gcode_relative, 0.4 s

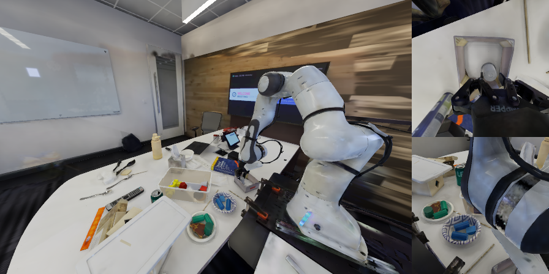R 375 -207 45, 0 -1 -100, 39 92 -1, 49. Camera 81 547 649, 63 -70 -34, -74 -68 3

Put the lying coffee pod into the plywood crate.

G91 G1 X-0.8 Y0.6 Z16.9 A0.0 B0.0 C0.0 S49.3
